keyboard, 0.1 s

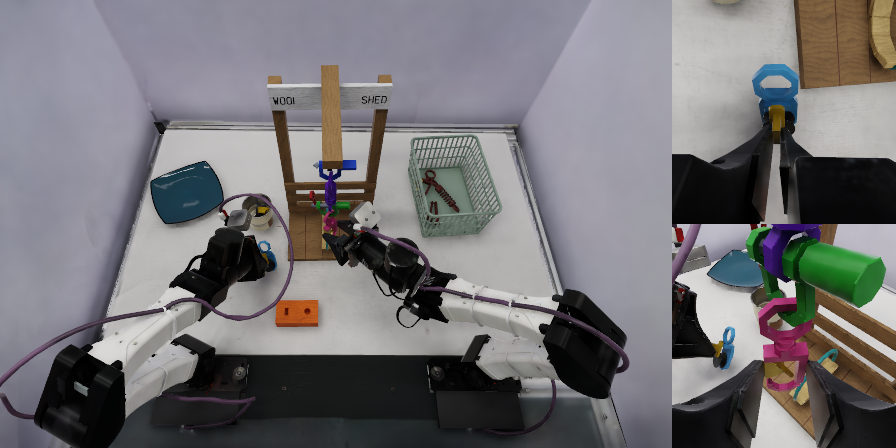R 4 736 421, -72 5 70, 70 -4 72, 33. L -171 879 414, 26 65 71, 94 -32 -6, 6. Camera 956, 1 86 51, 100 -1 0

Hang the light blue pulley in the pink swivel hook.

R> x33 L> d15 r8 s8 i6 e5 x6
